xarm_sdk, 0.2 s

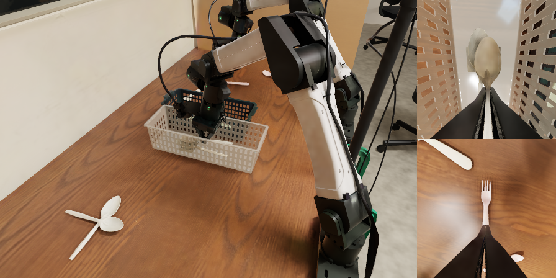R 442 -439 82, 14 6 -99, 31 -95 -1, 0. L 380 14 38, 19 1 -98, 2 -100 0, 8. Camera 120 633 540, 30 -74 -60, -93 -37 0
right.set_servo_cartesian([441.5, -438.7, 82.0, -179.5, -8.9, 17.9])
right.set_gripper_position(0)
left.set_servo_cartesian([380.2, 13.5, 37.8, -179.8, -10.9, 0.9])
left.set_gripper_position(72)

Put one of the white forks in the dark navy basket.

right.set_servo_cartesian([441.2, -438.1, 79.8, -179.7, -8.8, 18.0])
left.set_servo_cartesian([380.5, 12.8, 39.0, -179.9, -10.7, 0.8])
left.set_gripper_position(0)
